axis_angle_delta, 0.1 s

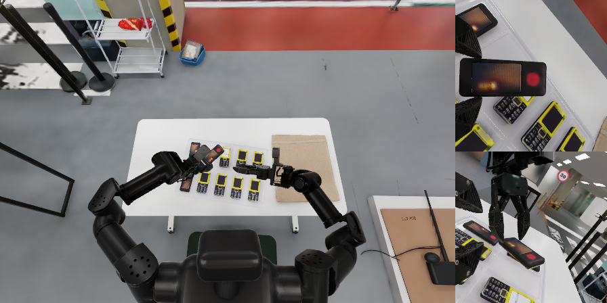R 473 -21 166, 26 93 -26, 49 -36 -79, 41. L 538 133 95, 51 -30 -80, -69 -70 -18, 55. Camera 66 -10 1243, 42 3 -91, 3 -100 -2

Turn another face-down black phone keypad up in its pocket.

right position: 0.0 0.0 0.0; rotation: -0.65 -0.50 -0.57 0.1; gripper: 4.2
left position: -1.2 0.3 2.2; rotation: 0.09 -0.44 -0.89 22.5; gripper: 4.8
